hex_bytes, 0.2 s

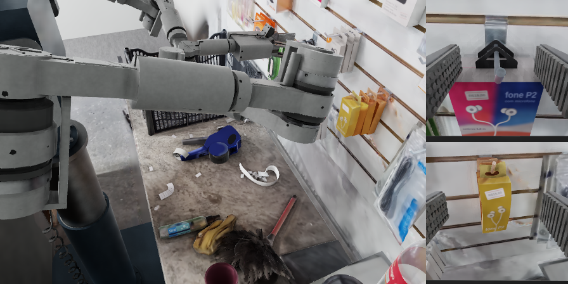R 230 460 592, 98 17 11, 12 -1 -99, 74. L 241 478 892, 94 11 32, 32 -4 -95, 59. Camera 968, 0 70 71, 100 0 0

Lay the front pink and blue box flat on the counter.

8008008008008008000E27C480288F80580480340E
